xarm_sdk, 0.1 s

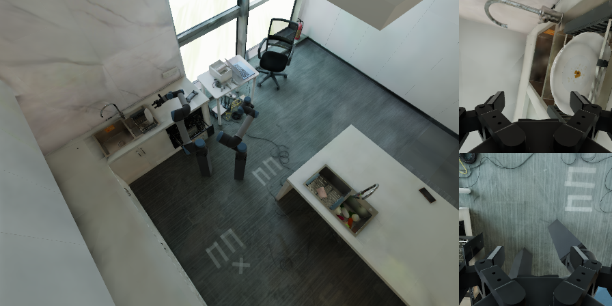R 326 -254 700, -1 2 -100, -69 -73 -1, 85. L 455 933 547, -64 74 -21, 29 -2 -96, 85. Camera -1284 -242 2874, 45 5 -89, 11 -99 0
right.set_servo_cartesian([326.1, -253.9, 700.2, -179.6, 1.2, -43.3])
right.set_gripper_position(849)
left.set_servo_cartesian([454.7, 933.1, 547.2, -102.4, -11.7, 43.4])
left.set_gripper_position(850)

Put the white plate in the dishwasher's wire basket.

right.set_servo_cartesian([353.2, -294.7, 706.8, -179.8, -0.6, -48.3])
left.set_servo_cartesian([454.5, 933.1, 547.0, -102.4, -11.6, 43.4])
